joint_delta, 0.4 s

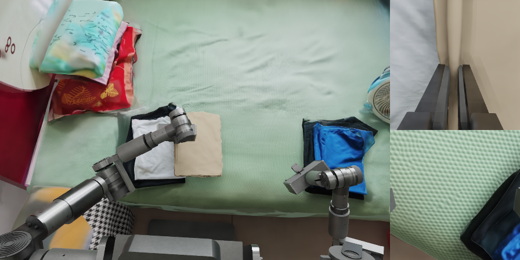R joints 118 -59 -88 -117 36 123 -24, 383 -430 89, 32 -1 -95, 58 -79 21, 80. L joints -133 -108 150 -75 -23 113 -70, 504 75 95, 9 9 -99, 8 -99 -9, 5. Camera 42 -40 1194, 43 3 -90, 6 -100 -1

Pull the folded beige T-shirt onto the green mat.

R496501501497501499501500 L488485518534472469501495
